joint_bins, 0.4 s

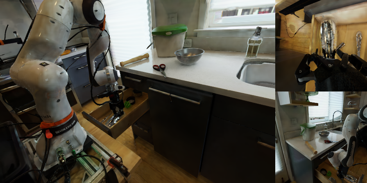R joints 10 41 10 -132 -39 140 53, 336 86 -243, -30 -42 -86, -9 91 -41, 82. Camera -81 -571 368, 60 62 -50, 66 -74 -13

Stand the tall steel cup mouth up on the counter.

129 130 127 128 127 130 129 235
